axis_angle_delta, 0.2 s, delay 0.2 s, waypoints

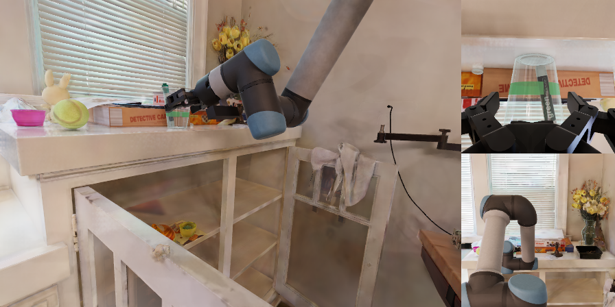R 788 -48 55, 89 -21 -41, 23 97 -1, 85. Camera 384 488 63, 40 -90 -19, -91 -42 6

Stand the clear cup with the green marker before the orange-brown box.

position: -7.5 1.8 4.6; gripper: 8.5
